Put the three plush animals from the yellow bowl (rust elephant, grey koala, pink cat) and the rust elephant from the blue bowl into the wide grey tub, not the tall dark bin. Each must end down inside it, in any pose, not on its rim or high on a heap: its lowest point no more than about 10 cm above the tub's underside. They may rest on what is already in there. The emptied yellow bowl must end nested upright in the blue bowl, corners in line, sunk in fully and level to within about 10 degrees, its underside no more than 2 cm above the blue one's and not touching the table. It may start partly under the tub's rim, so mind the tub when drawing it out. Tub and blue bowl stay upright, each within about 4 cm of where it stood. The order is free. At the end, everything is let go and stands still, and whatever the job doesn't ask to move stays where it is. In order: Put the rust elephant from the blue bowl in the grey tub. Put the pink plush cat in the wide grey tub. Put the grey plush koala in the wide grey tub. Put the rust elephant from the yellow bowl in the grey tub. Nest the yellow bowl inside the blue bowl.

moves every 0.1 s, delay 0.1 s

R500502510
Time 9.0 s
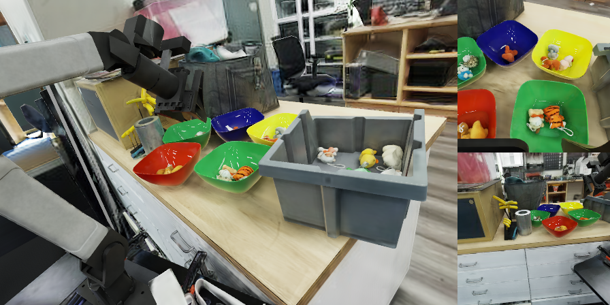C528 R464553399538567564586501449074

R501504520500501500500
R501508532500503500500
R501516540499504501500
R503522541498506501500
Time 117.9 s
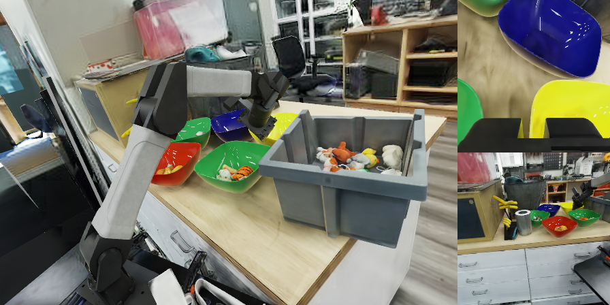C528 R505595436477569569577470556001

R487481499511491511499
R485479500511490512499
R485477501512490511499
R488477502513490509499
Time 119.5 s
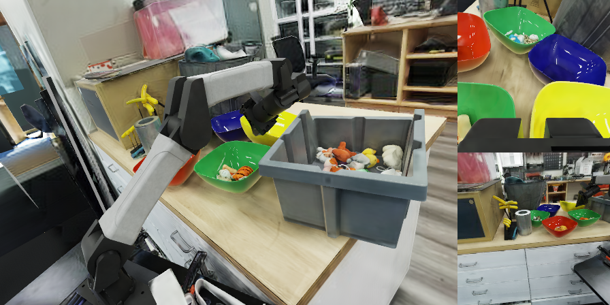C528 R500585429449551569570478568001

R492470502504497494499
R492472502504498495499
R494478503504498496499
R496487502502499497499
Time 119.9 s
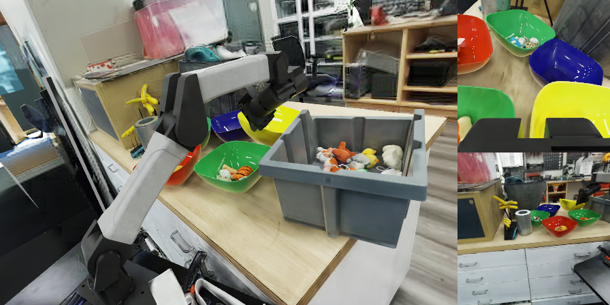C528 R499580429450552569568473569001

R498497501
R500504500
R500506500
R501504500
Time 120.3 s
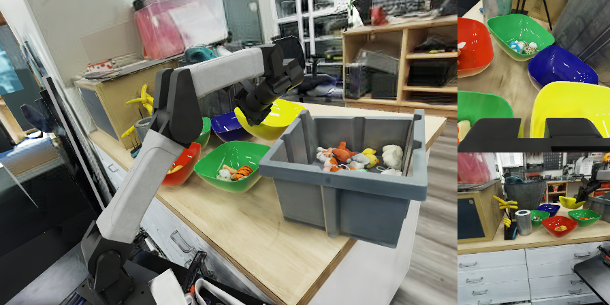C528 R498577429451552570566470569001

R501504500
R500503500
R500503500
R500503500
R500503500
R500503500
R500494497501500501499
R499485495502500500499
R496472496500503499499
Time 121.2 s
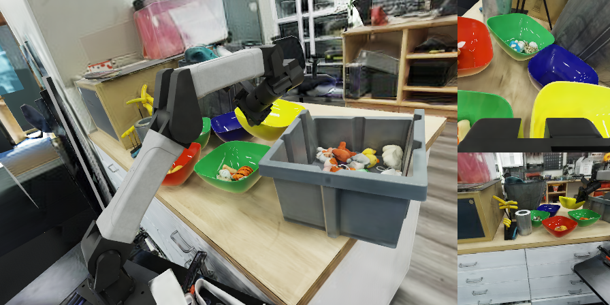C528 R498577429450552570566471569001

R496459500500507497499
R491452506499510496499
R483450512498512497499
R477461517496513499499
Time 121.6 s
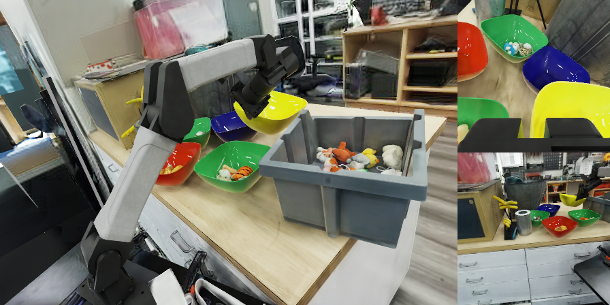C528 R498572430455554572569469566001

R475475519493515502499
R477488520491518503499
R479494522490521502499
R480496523490523501499
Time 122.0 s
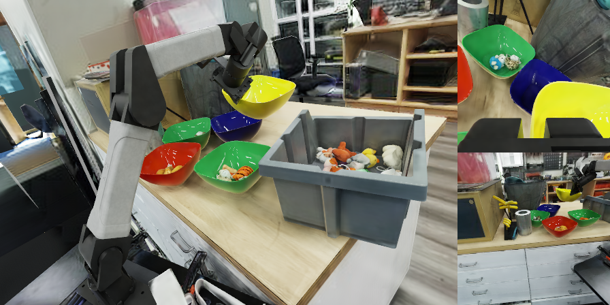C528 R490561441467556576575466557001

R480494524490524500499
R482494525491525499499
R485495526492525497499
R489495528494525495499
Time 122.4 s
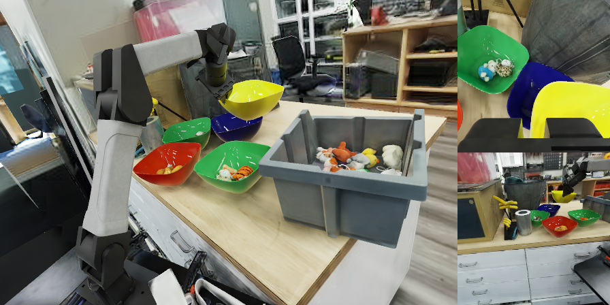C528 R481562450479563575583470548001

R493496531495525494499
R496505535496524494499
R497520535494523496499
R496533532494521497499
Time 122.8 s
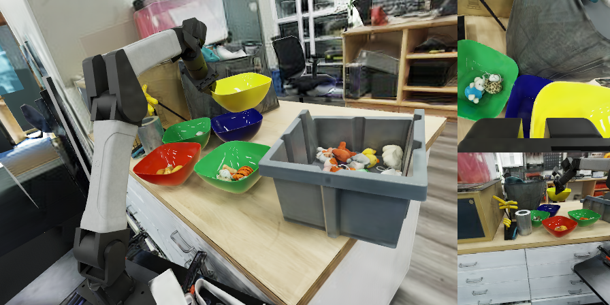C528 R471557462498565576589466531001

R496537530495518497499
R496536528497514497499
R496532529500510497499
R497533525500507498499
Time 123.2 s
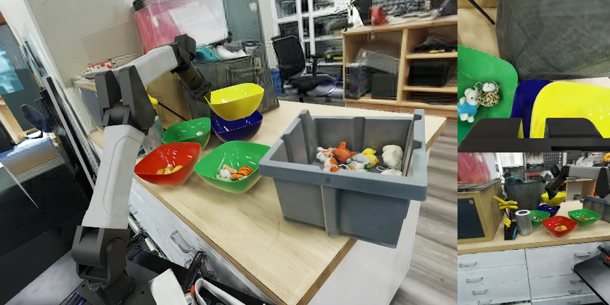C528 R466566471508569572591466522001

R499533521499506499499
R501530516498505499499
R503528513498504499499
R503525510499503499499
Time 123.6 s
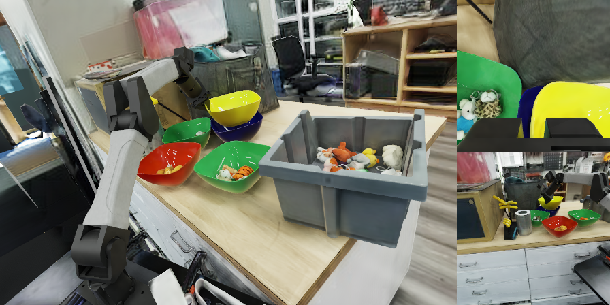C528 R463575478511569572592466519001

R503522509499503499499
R503522507498502499499
R502525506497502499499
R501525506497501499499
